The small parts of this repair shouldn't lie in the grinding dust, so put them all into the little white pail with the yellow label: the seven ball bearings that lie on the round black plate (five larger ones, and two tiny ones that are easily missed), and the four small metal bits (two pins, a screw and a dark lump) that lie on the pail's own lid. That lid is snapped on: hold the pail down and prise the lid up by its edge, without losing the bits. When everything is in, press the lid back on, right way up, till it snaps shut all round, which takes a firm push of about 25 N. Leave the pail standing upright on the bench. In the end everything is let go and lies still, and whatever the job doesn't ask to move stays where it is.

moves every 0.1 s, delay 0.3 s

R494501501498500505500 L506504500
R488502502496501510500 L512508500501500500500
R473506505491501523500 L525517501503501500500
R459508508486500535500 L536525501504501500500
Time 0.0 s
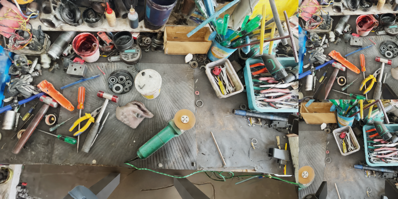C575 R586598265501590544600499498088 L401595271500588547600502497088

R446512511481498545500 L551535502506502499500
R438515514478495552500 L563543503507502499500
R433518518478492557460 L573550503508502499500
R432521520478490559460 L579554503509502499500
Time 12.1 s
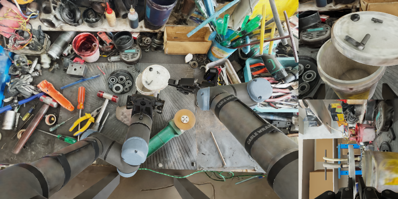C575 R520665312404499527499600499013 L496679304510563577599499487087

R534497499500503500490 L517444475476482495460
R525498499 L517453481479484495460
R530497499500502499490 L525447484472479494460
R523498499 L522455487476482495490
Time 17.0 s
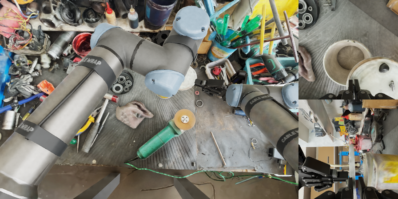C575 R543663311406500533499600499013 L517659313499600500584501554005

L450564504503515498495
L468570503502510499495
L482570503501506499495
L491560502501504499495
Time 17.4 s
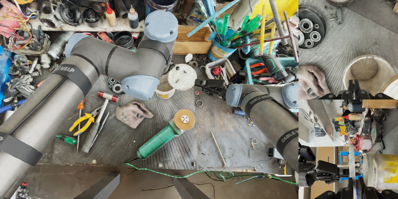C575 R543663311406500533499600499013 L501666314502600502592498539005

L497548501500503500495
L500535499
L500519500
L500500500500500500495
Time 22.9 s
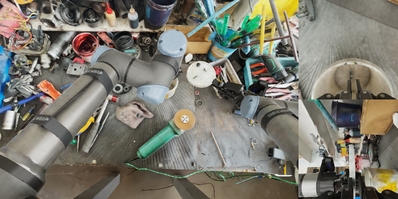C575 R560662311416500554500600500013 L514676317503600503594496534021

L574454493497482501500
L575468493497482501500
L561481494497485501500
L548489495498489501500
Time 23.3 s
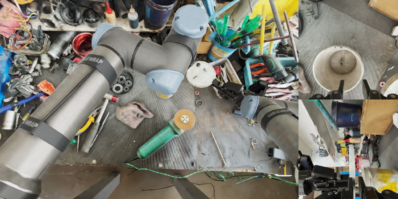C575 R560662311416500554500600500013 L526657316502600502589497545032

L531495496498493500500
L519499497499496500500
L511501498
L506502498
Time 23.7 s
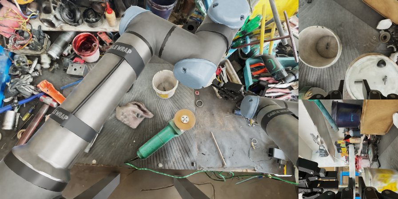C575 R560662311416500554500600500013 L540652315501600500584499555032

L503503499
L502503499
L501503499
L501502499
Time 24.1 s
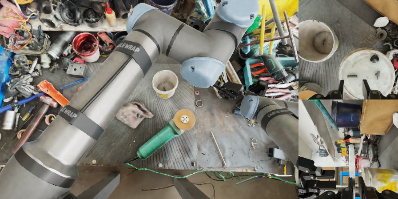C575 R560662311416500554500600500013 L542652315502600500583498556032

hold
hold
hold
hold
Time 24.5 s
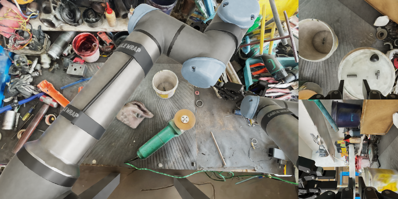C575 R560662311416500554500600500013 L543652314502600500582499557032

hold
L498507501500499500500
L498516502499498500500
L498521502
L498525502
L498522502
L498518501
L498513501
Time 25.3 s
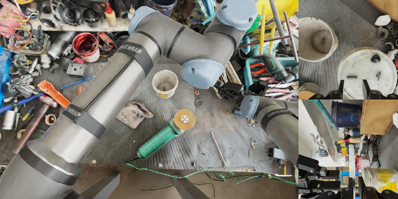C575 R560662311416500554500600500013 L543656314502600499582499557032

L499509501
L499506501
L499504501
L499502500
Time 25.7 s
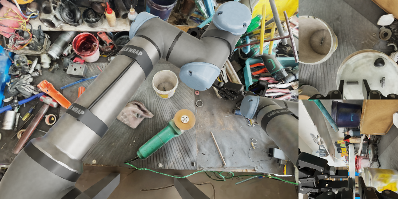C575 R560662311416500554500600500013 L542660315502600499582499558032

L499502500
L499501500500499500468
L499501500500499500468
L499500500500499500468
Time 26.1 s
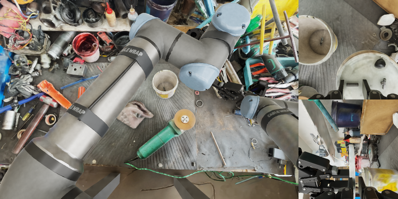C575 R560662311416500554500600500013 L542660315502600499582499558032

hold
L499500500500500500480
L500499500500500500482
L500499500500500500482
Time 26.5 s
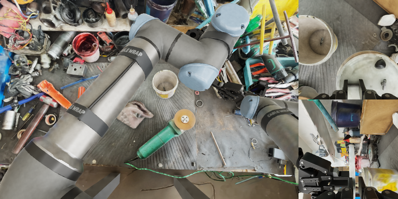C575 R560662311416500554500600500013 L542661315502600499581499559018

L500499500500500500482
hold
L498490500501502500490
L496481500501503500490
L474484501502509499490
L454490501503515499490
L432506501503520499490
L418521501504522499490
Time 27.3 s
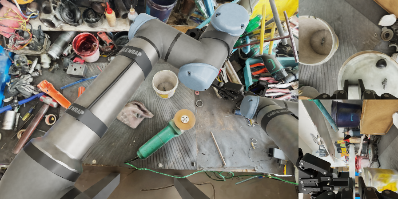C575 R560662311416500554500600500013 L541659315501600499582499557018

L425543501503520500490
L436562501503517500490
L457570501502512500490
L474572501502508500490
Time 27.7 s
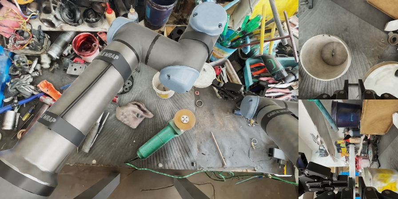C575 R560662311416500554500600500013 L525661315502600501590497543018

L486561501501505500490
L493552501500503500490
L497535501
L499522500
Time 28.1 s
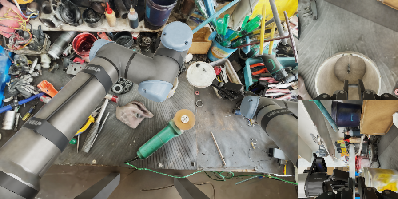C575 R560662311416500554500600500013 L515677316503600503594496534018

L500513500
L500507500
L500505500500500500514
L500503500500500500505
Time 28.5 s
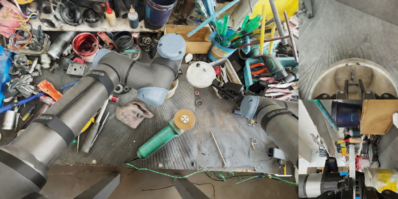C575 R560662311416500554500600500013 L514684316503600503594497533018

L500502500500500500505
L500501500500500500505
hold
hold
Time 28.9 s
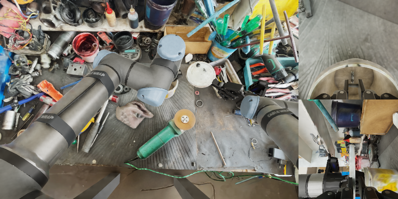C575 R560662311416500554500600500013 L514685316503600503594497533020

hold
hold
hold
L500489500500499500500
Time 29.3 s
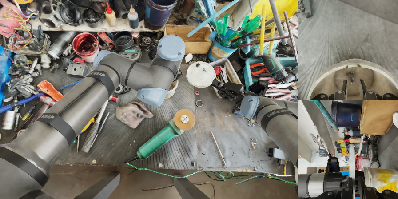C575 R560662311416500554500600500013 L514686316503600503594497533023

L500478499
L501452499500496500506
L502427501500495500506
L520417507500486500506
L537414513499478500506
L560427521498469500500
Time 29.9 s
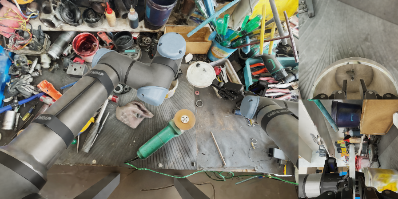C575 R560662311416500554500600500013 L514679316502600502594497535023

L577441528498463500500
L581458529497462500500
L580469529497463500500
L564480522497470500500
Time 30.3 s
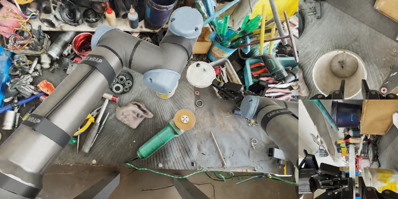C575 R560662311416500554500600500013 L524660319502600502585497552029

L550488517498477500500
L532494510499485500500
L519497506499491500500
L510498503500495500500
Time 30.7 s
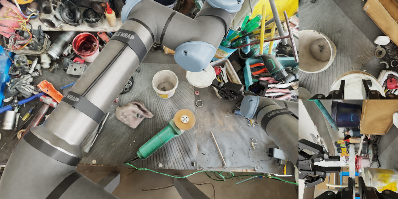C575 R560662311416500554500600500013 L542653326502600500567499574029

L505499501
L503499500
L502499500
hold
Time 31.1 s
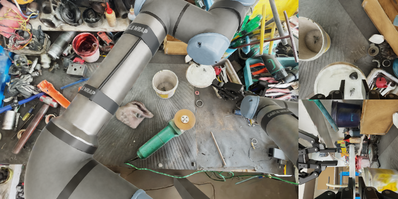C575 R560662311416500554500600500013 L546653327502600499561499579029

hold
hold
hold
hold
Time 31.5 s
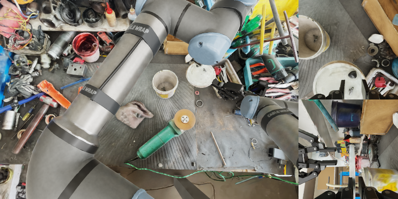C575 R560662311416500554500600500013 L547652327502600499561499580029

L499503501499501499500
L498506501
L497512502
L496518502498500498500
L497522502
L498525501
L499522501
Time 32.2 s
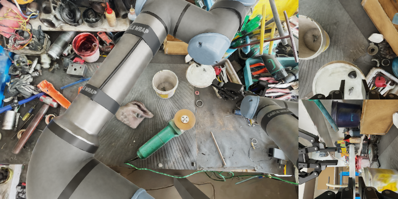C575 R560662311416500554500600500013 L546654328503600499561499579029

L499519501
L499513501
L499509500
L499506500
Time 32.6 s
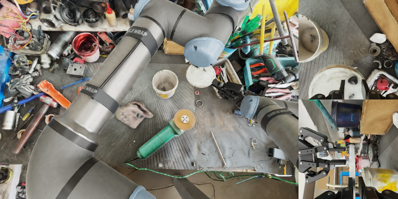C575 R560662311416500554500600500013 L546659328504600498561499579029

L499504500
L499503500
L499502501
L499501501500500500471
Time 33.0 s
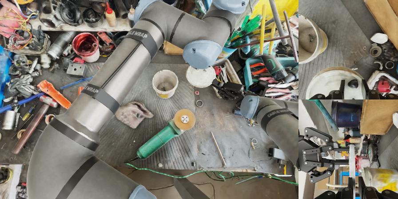C575 R560662311416500554500600500013 L546661328504600498561500579029

L499501501500500500471
L499501500500500500471
hold
L500500500500500500482
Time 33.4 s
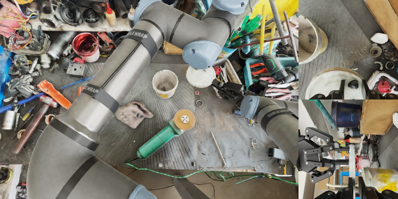C575 R560662311416500554500600500013 L546661328504600498561499579029

L500499500500500500484
L500499500500500500484
L500499500500500500484
L497489499500501500490
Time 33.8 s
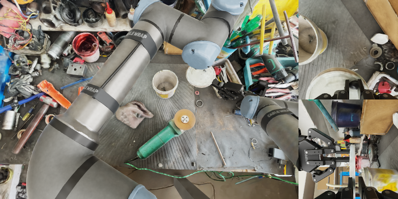C575 R560662311416500554500600500013 L546662328504600498561500579016

L493479498501502501490
L469480488502507501490
L447482479504512501490
L425495469505516502490
L410506462505517502490
L417533465505516502490
L428557470504513501490
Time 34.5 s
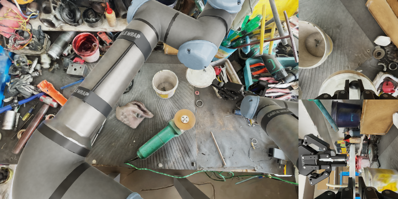C575 R560662311416500554500600500013 L538658325503600499566499575016

L450572479503509501490
L469579488502506500490
L483569494501504500490
L492557498501503500490
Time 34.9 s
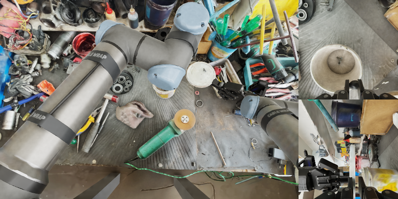C575 R560662311416500554500600500013 L518667317501600502575498566016

L496540499
L499525499
L499513500
L500507500
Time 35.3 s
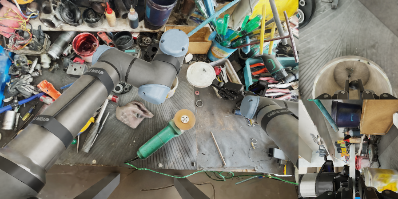C575 R560662311416500554500600500013 L514682316501600503577497563016

L500503500500500500514
L500502500500499500505
L500501500500499500505
L500500500500499500505
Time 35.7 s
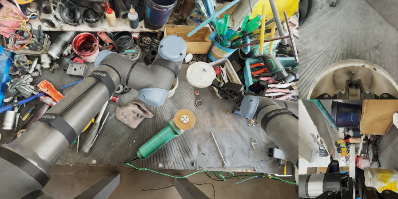C575 R560662311416500554500600500013 L514686316501600503578497563016

hold
hold
hold
hold
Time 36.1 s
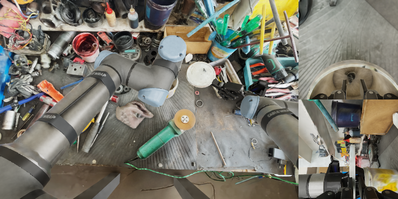C575 R560662311416500554500600500013 L514686316501600503577497563021

L500488500500503500500
L500476499500505500500
L502449499500511500508
L505424500501515500508
L515419501501530499508
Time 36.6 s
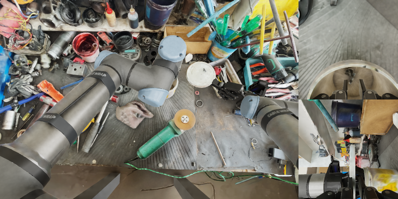C575 R560662311416500554500600500013 L514685315501600503578498563021

L525420503501543499508
L539436506500556499500
L549452508500565499500
L558465510500571499500
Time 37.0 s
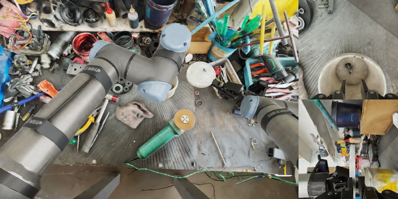C575 R560662311416500554500600500013 L516669316502600503587497549029

L564476511500574499500
L568480512500575499500
L570482513500576499500
L562485511500570499500
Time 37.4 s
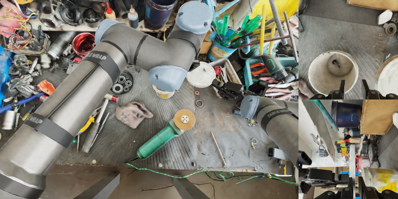C575 R560662311416500554500600500013 L527658318503600501600497497029

L554488509500564499500
L542492507501551500500
L532496505501539500500
L521498503501525500500
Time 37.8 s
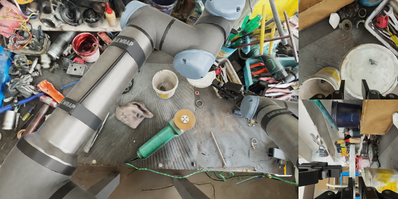C575 R560662311416500554500600500013 L543654321504600499580496440029

L513499502500515500500
L507499501500508500500
L504499500500504500500
L502499500
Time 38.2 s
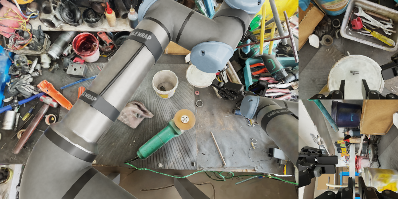C575 R560662311416500554500600500013 L550653322504600498558496419029

hold
hold
hold
hold
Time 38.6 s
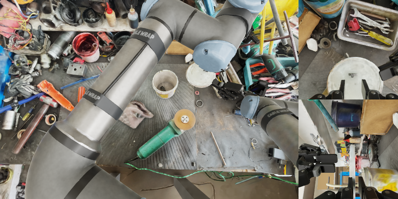C575 R560662311416500554500600500013 L551653322503600498556496417029

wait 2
L502509501499501498500
L503517502499502497500
L504523502498503497500
L502526502499502497500
L501522501
